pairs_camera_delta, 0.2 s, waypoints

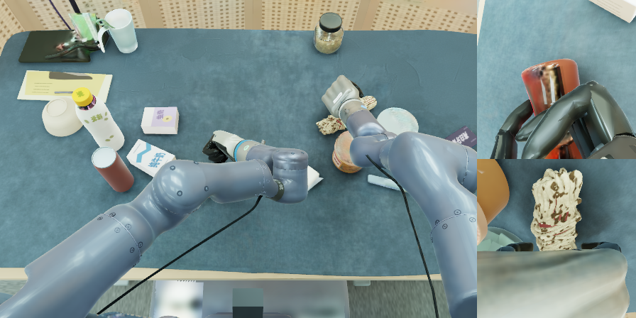R 289 -122 993, 42 39 82, -48 -67 56, 63, tips -16 85 130, -24 138 143, -35 75 101, -46 77 80, -64 76 77. L -43 44 911, -24 76 60, -17 -64 75, 59, tips 4 85 131, 17 136 147, 28 73 101, 37 82 77, 52 86 66. Camera 872, -2 -44 -90

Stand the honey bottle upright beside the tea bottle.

R: position x=+0 y=+0 z=+0 grip=+7 thumb thumb_x=+0 thumb_y=+0 thumb_z=+0 index index_x=+0 index_y=+0 index_z=+0 | L: position x=-2 y=-16 z=-26 rotation rx=+0.4 ry=-0.3 rz=+0.1 grip=-45 thumb thumb_x=+0 thumb_y=+0 thumb_z=+0 middle middle_x=+0 middle_y=+0 middle_z=+0
